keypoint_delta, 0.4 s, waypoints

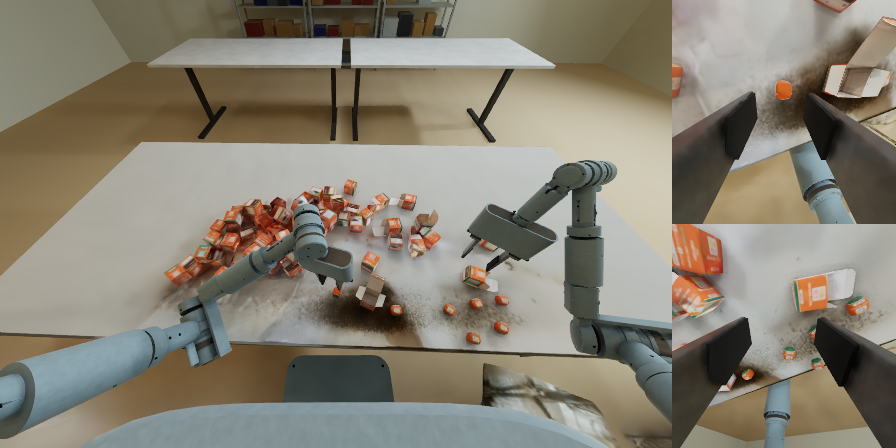R 427 579 300, -11 99 -8, 81 4 -59, 65. L -17 615 244, 14 99 -3, 91 -14 -38, 48. Base. Camera 717, -1 80 60, 100 1 0

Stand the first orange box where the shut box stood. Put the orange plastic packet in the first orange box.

R552511486505493538423496486 L500500500496501502504499498
